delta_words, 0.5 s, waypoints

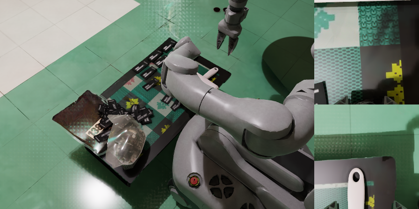R 342 992 1008, 1 100 0, 74 0 -68, 54. L 140 1136 818, 10 99 9, 71 -1 -70, 32. Camera 1163, 1 82 57, 100 -2 0

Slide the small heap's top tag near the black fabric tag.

R near 1 cw 1 open 2 L right 8 down 6 away 8 tipaway 0 close 5
